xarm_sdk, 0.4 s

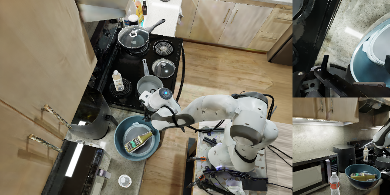R 548 -153 122, 37 -1 -93, -35 92 -15, 88. Camera 425 314 1290, 9 -44 -89, -98 -19 -1
arm.set_servo_cartesian([548.1, -152.6, 121.7, -170.7, 19.8, -156.1])
arm.set_gripper_position(850)

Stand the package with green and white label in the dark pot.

arm.set_servo_cartesian([531.8, -20.4, 104.9, -178.9, 15.1, -139.5])
